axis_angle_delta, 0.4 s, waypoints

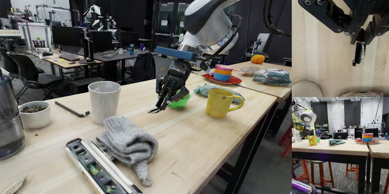R 464 219 59, -7 56 -82, -99 -12 0, 19. Camera 118 571 295, 71 -58 -39, -60 -80 8

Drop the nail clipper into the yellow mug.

position: -2.7 -10.4 5.7; rotation: -0.83 -0.37 0.41 23.0; gripper: 0.0
